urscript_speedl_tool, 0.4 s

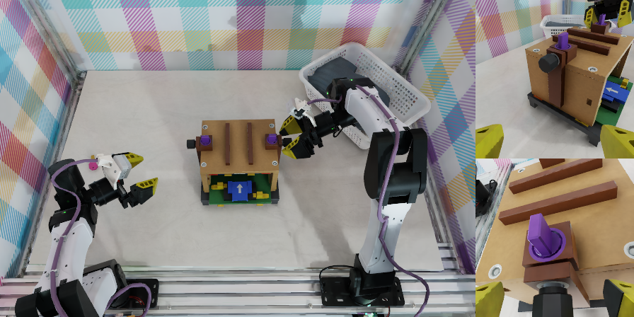R 115 793 510, -87 47 -16, -2 29 96, 70. L -234 776 416, 78 20 59, 60 1 -80, 69. Camera 967, -1 87 50, 100 1 0

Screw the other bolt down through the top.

speedl(in_tool([-0.023, -0.004, -0.030, -0.04, 0.76, 0.23]), a=5) # right
rq_move(62) # right
speedl(in_tool([0.000, 0.000, 0.000, 0.00, 0.00, 0.00]), a=5) # left
rq_move(65) # left
